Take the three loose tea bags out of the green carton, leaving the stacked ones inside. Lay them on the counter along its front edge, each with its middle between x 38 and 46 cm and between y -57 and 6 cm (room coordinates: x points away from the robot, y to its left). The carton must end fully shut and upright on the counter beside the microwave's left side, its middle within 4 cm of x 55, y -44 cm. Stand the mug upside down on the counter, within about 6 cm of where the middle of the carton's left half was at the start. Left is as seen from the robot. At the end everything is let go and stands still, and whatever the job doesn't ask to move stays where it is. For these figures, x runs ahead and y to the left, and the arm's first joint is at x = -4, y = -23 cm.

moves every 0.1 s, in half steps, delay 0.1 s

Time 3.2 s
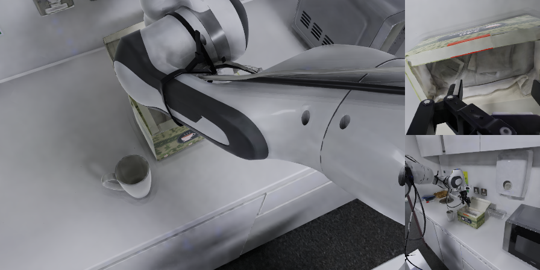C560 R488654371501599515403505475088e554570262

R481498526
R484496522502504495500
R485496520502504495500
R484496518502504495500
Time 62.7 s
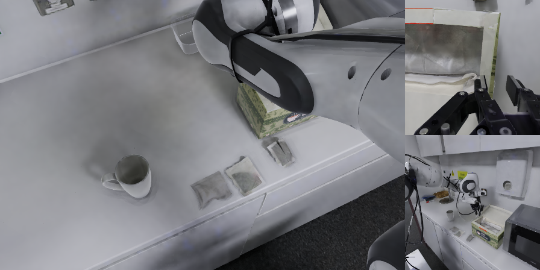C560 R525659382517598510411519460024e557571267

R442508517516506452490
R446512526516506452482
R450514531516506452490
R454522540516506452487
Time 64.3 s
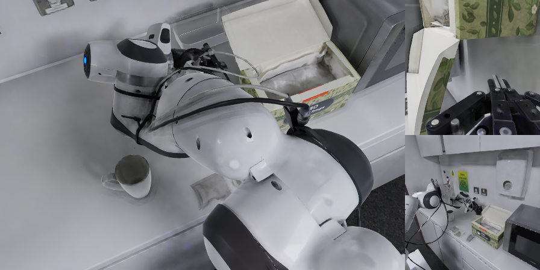C560 R518676407582546535457589484000e526604289

R513416534
R501396517493498499500
R509388485490500498500
R520386461490502498500
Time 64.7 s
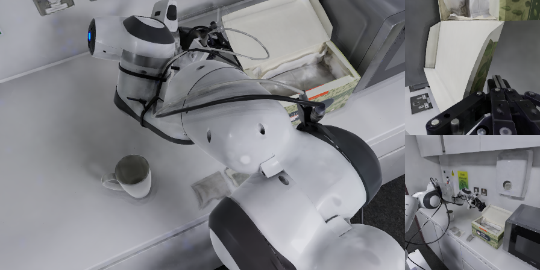C560 R519662412581546536456589485000e528601289

R533398431490502498500
R544414406489500496500
R553446387488500497500
R558470378488500497500
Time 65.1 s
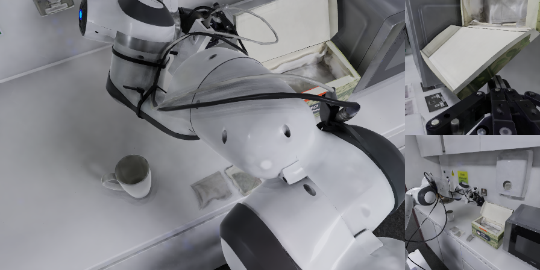C560 R521648405581547536455588485000e532592283

R554488389489500496500
R553510392492500497500
R552528394
R547536407
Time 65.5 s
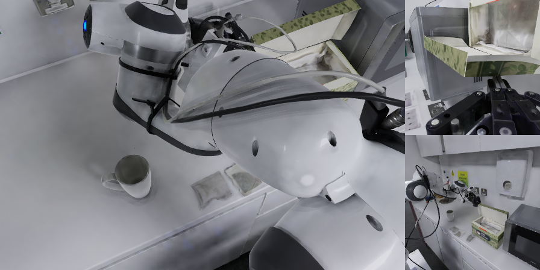C560 R527647391582546534457589483000e537582274

R541548419
R533552431
R527552442
R521536458
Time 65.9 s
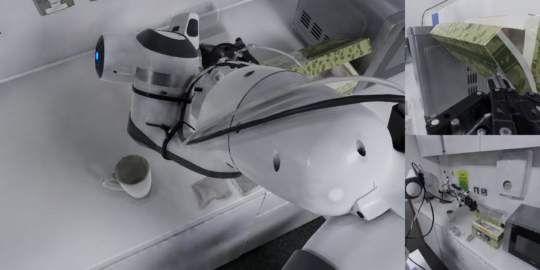C560 R531653383582546534457589483000e541577269

R516532467
R513528475
R510526478
R509524481
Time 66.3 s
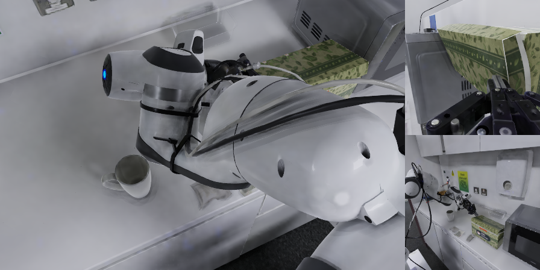C560 R533659378582546534457589482000e542576268

R508522483
R507520486
R506518489
R504518489
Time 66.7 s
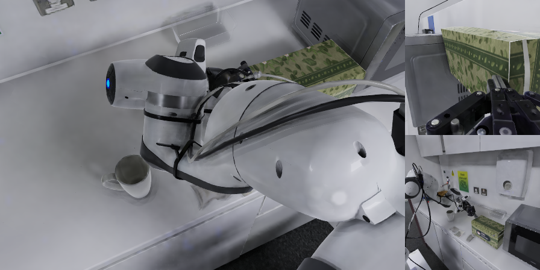C560 R534662377582547534457589482000e542576268

R505514491
R503510492
R504508494
R504508494
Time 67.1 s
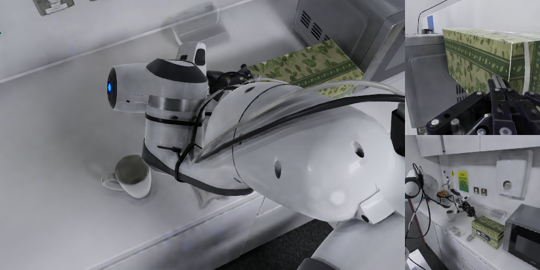C560 R534663377582546534457589483000e542576267

R504508494
R504508494
R504508494
R504508494
R502508495
R503508497
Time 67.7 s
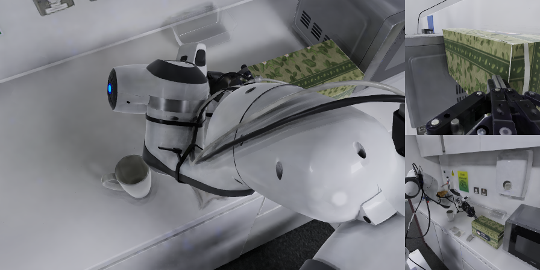C560 R534663376582546535457589482000e542576267

R501508497
R501508497
R501506497
R501506497
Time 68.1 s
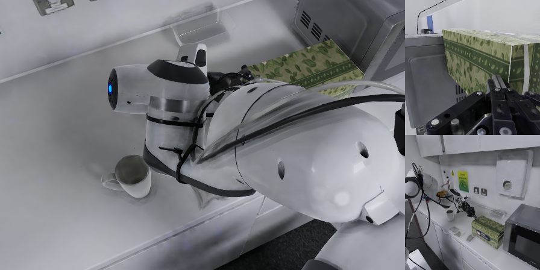C560 R534663376581547535457588482000e543575267

R501506497
R501506497
R501506497
R501506497
R501506497
R477470486
R452434475
R431430462489492500514
R419426455478484501506
R417444451470476500511
R420460452464472498500
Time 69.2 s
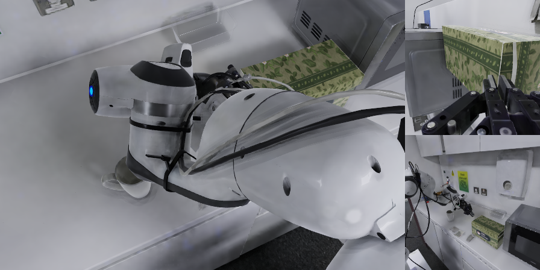C560 R523658370577551537457586472008e543574264

R425474452460470498513
R426484451460468498507
R425488452458466499512
R423488453459464501507
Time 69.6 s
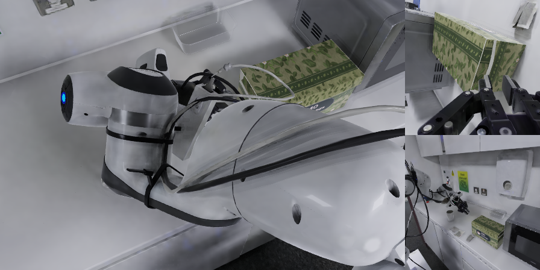C560 R512658363572558539463578450023e544572260

R421490454460464502513
R421490454460462502508
R421490454460462502513
R419490455460462502507
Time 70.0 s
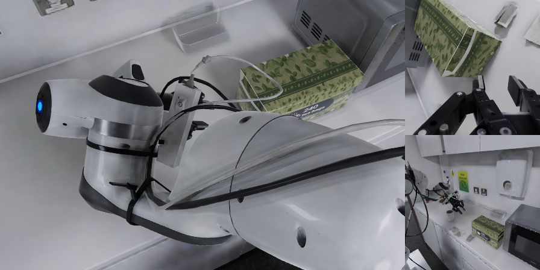C560 R501660355564567538473566430038e544571258

R419488455460462502513
R416488458460462502507
R414488459460462502513
R412488460458462503507
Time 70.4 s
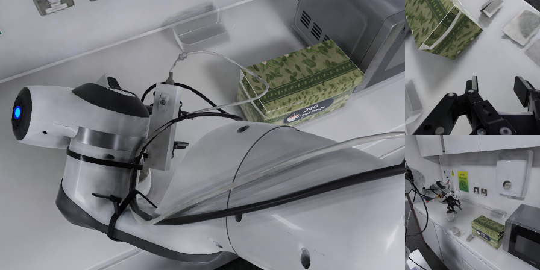C560 R490662347556575535487550414051e544571256

R411490461458462503515
R408492464458462503510
R406494465460464502515
R404498466459464501508
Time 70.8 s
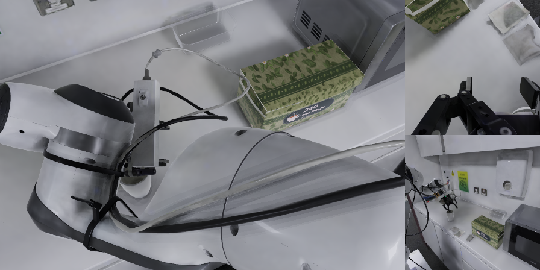C560 R480662339548583529503532405066e542571256

R408500468461466500514
R417500471464468498507
R429498477469474498506
R448494486477482497500
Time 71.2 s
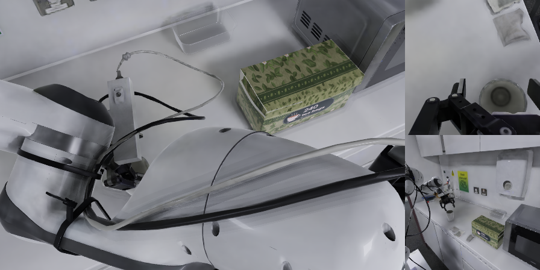C560 R470663334543587524517518403081e540573258

R456490489479486496508
R461488491481488497508
R463488490483488496506
R464488492483488496500
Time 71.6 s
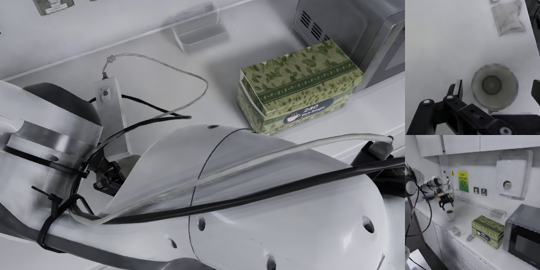C560 R465664332540589519525509404088e537575259

R466490491486490497500
R466490493486490497500
R468490492486490497500
R471490493486492497500
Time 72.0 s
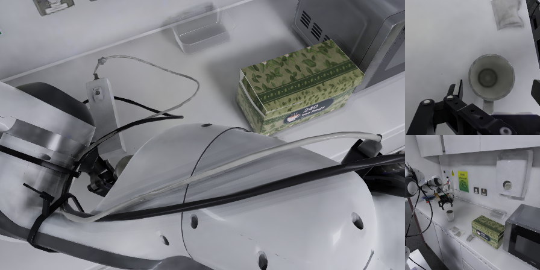C560 R462665330539590517529505405088e536576260

R476488495488494497500
R480488500492496497500
R483488501494498496500
R486486502494498496500
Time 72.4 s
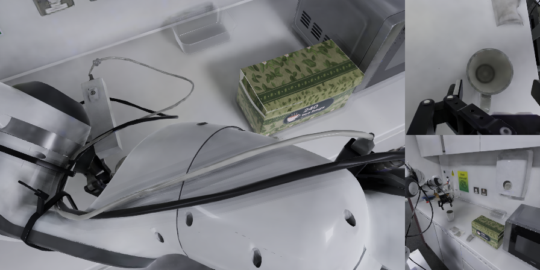C560 R461665329539591515531503405088e535576261

R486486502494498496500
R486486502494498496500
R485488505
R485488506
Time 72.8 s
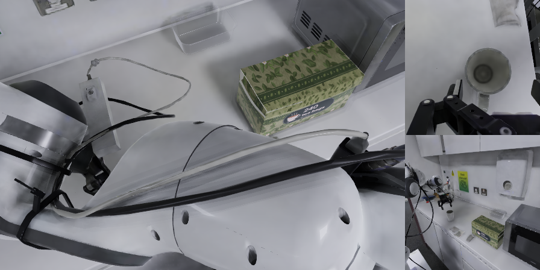C560 R460665328541590513532500405088e534577262

R490488507
R494490507
R500492504
R501496502
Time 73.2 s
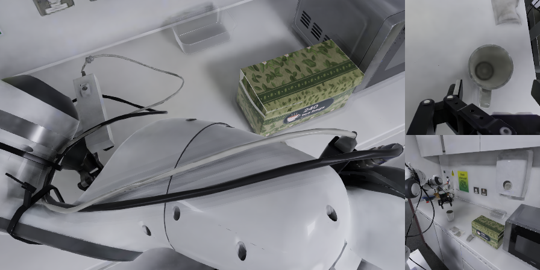C560 R459663330541590513532499405088e532578262

hold
R503502497
R503502497
R504502498
R504502498
R504502498
R504502498
R504502498
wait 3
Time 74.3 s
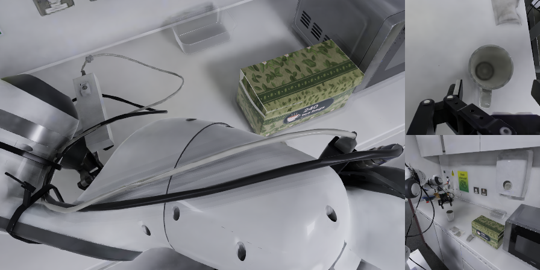C560 R459664329541590513532499405088e532579263

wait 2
R499522503504500494500
R498546505507500486500
R496546506507500486500
R500554511509500481500
R505552515511502480500
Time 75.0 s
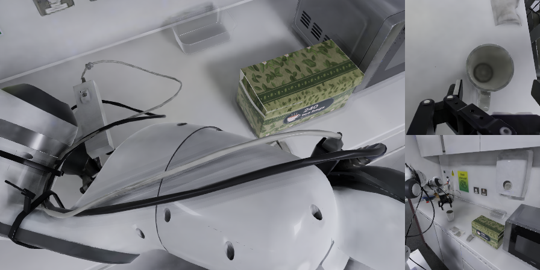C560 R459669329545588514533498406088e530580263

R505538517512502482500
R510530518512502482500
R514520516512502482500
R514514516510502483500
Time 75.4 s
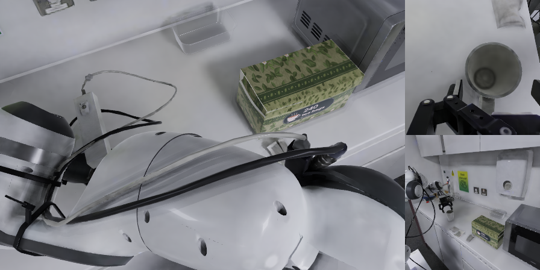C560 R461674329551585516533498406088e527582264

R508508514510502487500
R506508515510502487500
R508508514510502487500
R508510514510502487500
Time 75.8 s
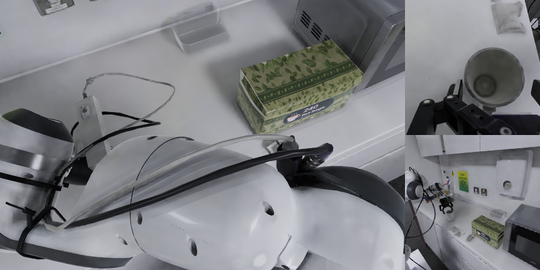C560 R464676330555581518533498406088e526584265

R508512514510502487500
R508512514510502487500
R506508513509502490500
R500504511508502492500
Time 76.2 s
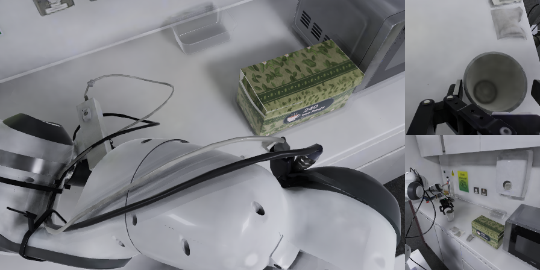C560 R466678331559579519533498406088e525584265

R498500510507502495500
R496498511507502495500
R496498511507502495500
R496498511507502495500
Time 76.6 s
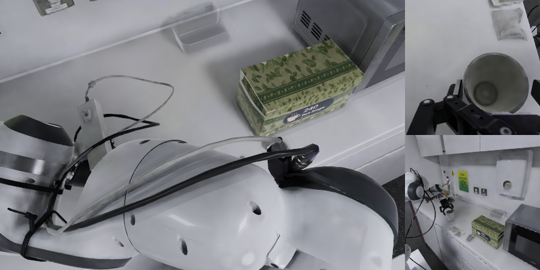C560 R467678331560578519533498405088e525585265

R492500508505502496460
R492502506504500498460
R493502505502500499460
R497500503500500500460
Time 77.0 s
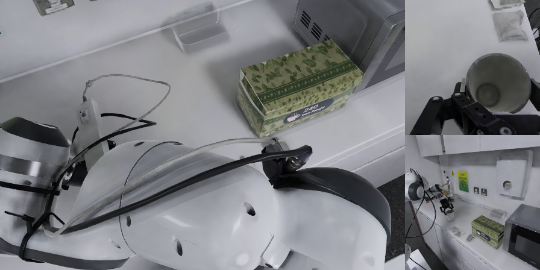C560 R466678332561576521532500405071e524586265

R498500501500500500460
R498500501500500500460
R500500500500500500460
hold
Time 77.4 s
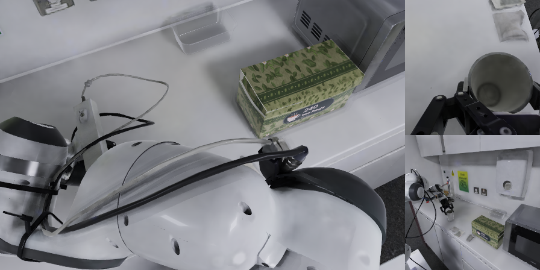C560 R466678332561576521532500405071e523586266

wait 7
R501478502499500503490
R502458504
R501454506493498518490
R505456507486498532490
R510462507479496546490
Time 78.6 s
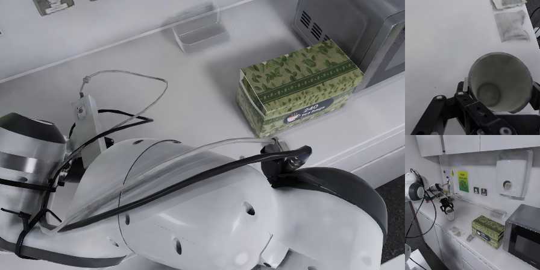C560 R464675333558579520531501405071e525585266

R516468506475494552490
R523472503476492554490
R523476497476492554490
R521480493478490553490
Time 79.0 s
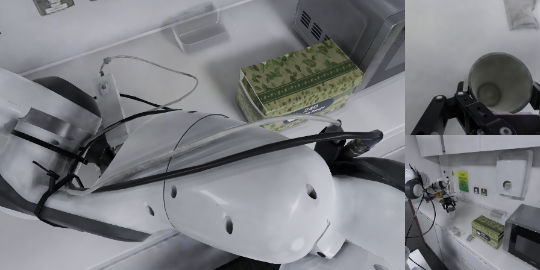C560 R464673338536593511532499405071e534579265

R519484489478490555490
R518490490478490555490
R518492492479492557490
R517496495481492556490
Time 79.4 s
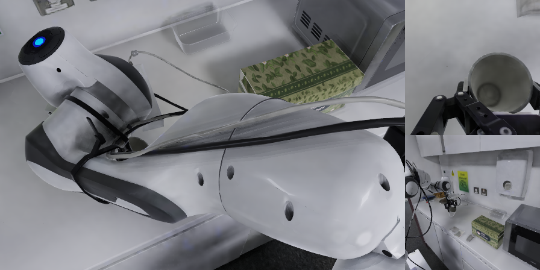C560 R464673339511599500534496406071e543574263

R516498497483494556490
R515502500483494556490
R513504501484494557490
R514508503485494557490
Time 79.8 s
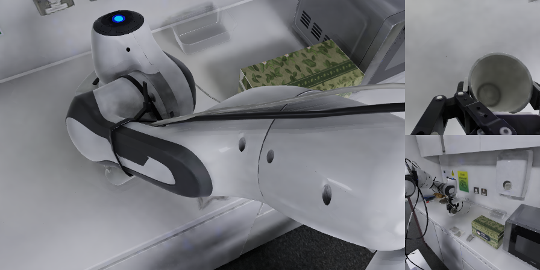C560 R465675340485598488537494407071e549571263

R516512506485494557490
R514514507487496556490
R511514510487496556490
R508518514487498556490
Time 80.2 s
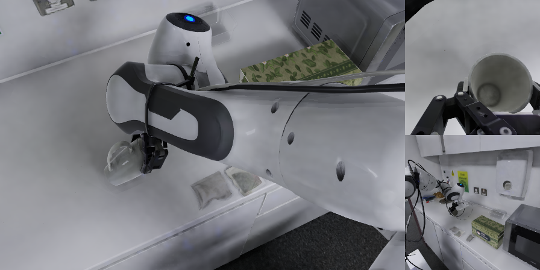C560 R466678341460589477540495409071e551572265

R505522517487498556490
R506528513492498541490
R503526507496498526490
R499520503500498515490
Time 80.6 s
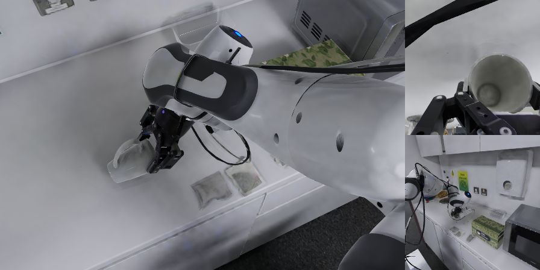C560 R468684343444578472541497409071e552573270

R492506497502498510490
R493500499504500509490
R495500502504500509490
R498502505506502508490
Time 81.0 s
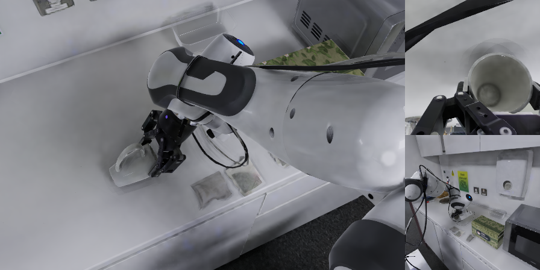C560 R467687342443577470542496409071e552575272

R499508507505502507490
R499512507505502507490
R499508507505502507490
R499502507505502507490
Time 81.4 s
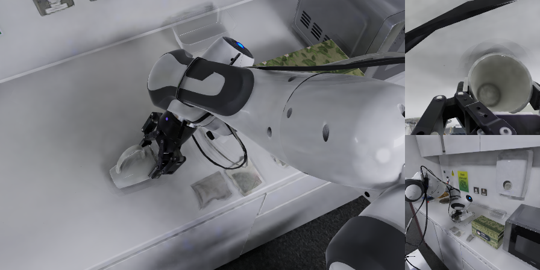C560 R467689342443577470542496410071e552575273

R499498507505502507490
R499498507505502507518
R499498507505502507518
R499498507505502507518
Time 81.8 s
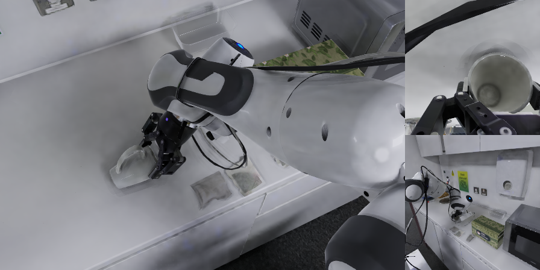C560 R467689342442576470542497409076e552575273

R501500506504502505512
R505502502
R505502498
R505502496
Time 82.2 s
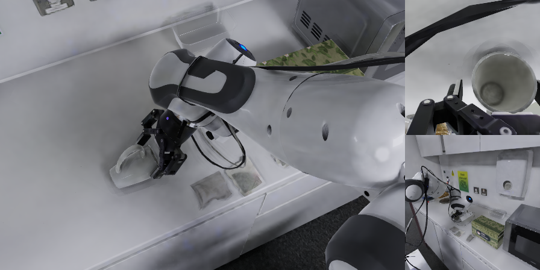C560 R467689344441575472542499409088e552575273

R503500497
R501498497
R501496497
R501496497
R502496499
R502496499
R502496499
R502496499
R502496499
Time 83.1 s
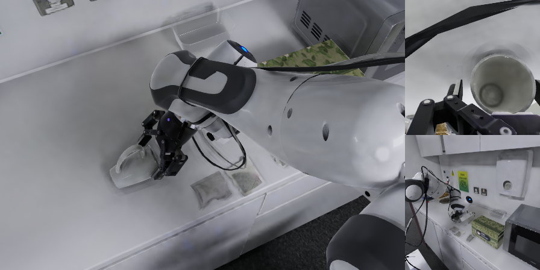C560 R467689343440575472542500409088e552575273

hold
hold
hold
R497492497506500484500
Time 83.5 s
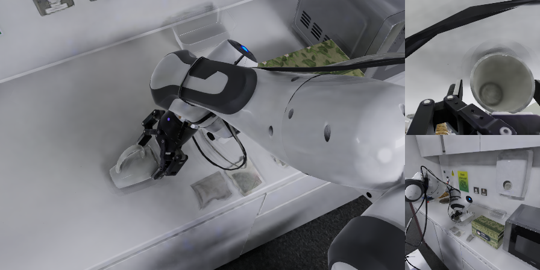C560 R467689343440575472542500409088e552575272

R494482496513500470500
R489472494520500456500
R483464490523500448500
R479460492525502448500
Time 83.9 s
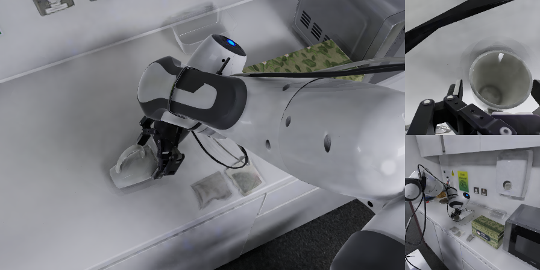C560 R466686342454586478543500410088e551573268

R483462496525504448500
R486468504525504448500
R489472509525504448500
R487478510523504448500
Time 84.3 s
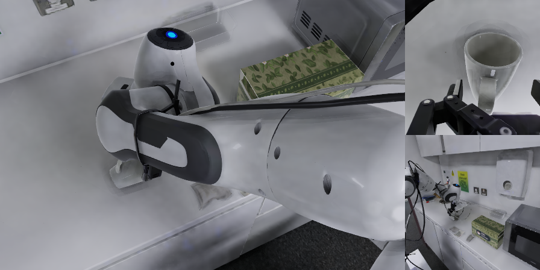C560 R464681340478597490544501410088e549571262

R487482510522506447500
R487486510522506447500
R484494514522506447500
R481502517522506445500
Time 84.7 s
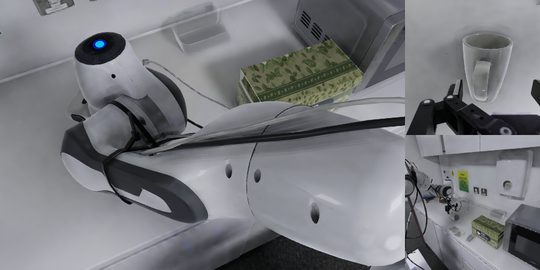C560 R463677338502600502544501410088e545572261

R478508520523506444500
R477512523525506443500
R474516525526506445500
R474518525528506444500
